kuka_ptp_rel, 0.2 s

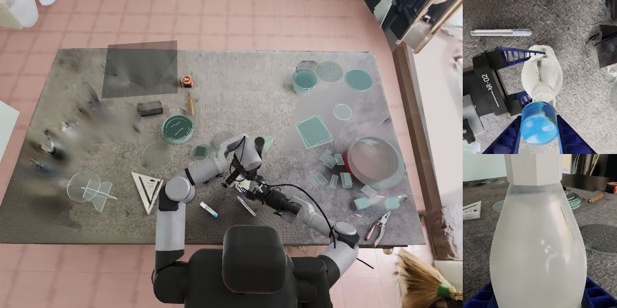R joints -38 -52 69 -88 -36 -24 -76, 429 -25 105, 53 84 -12, 84 -54 0, 66. L joints -105 28 -69 -66 96 93 -109, 418 -27 251, -1 1 -100, 71 70 0, 35. Camera 77 31 1325, 38 0 -93, 1 -100 0

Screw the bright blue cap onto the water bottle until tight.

R: PTP_REL {A1 0.02, A2 0.43, A3 0.25, A4 0.79, A5 0.19, A6 -0.44, A7 0.03}
R: GRIP(25.6)
L: PTP_REL {A1 0.13, A2 -0.33, A3 -0.19, A4 0.08, A5 -0.44, A6 -0.69, A7 0.17}
L: GRIP(0.0)
